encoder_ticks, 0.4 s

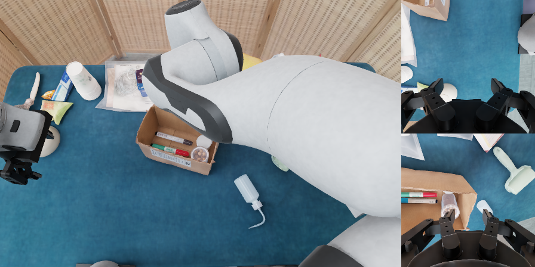R joints 22 10 5 -118 -4 106 -9, 430 -47 192, -31 -23 -92, -8 -96 26, 52. L joints 7 -42 10 -158 8 116 59, 307 346 275, 0 1 -100, -100 6 0, 85. Camera 147 -11 853, 36 0 -93, 3 -100 1
2303,2167,2104,708,1998,3249,1950,52,2126,1570,2162,251,2135,3370,2724,85

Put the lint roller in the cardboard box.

2258,2142,2084,676,1973,3233,1746,52,2126,1570,2162,251,2135,3370,2724,85
